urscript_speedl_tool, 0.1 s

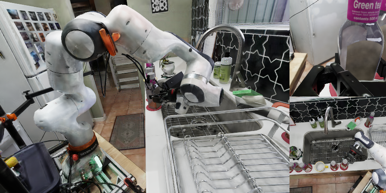R 7 342 709, -74 19 65, 66 -1 75, 59. Camera 675, -6 44 90, 99 13 0

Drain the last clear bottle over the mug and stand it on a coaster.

speedl(in_tool([0.000, 0.000, 0.000, 0.00, 0.00, 0.00]), a=5)
rq_move(199)
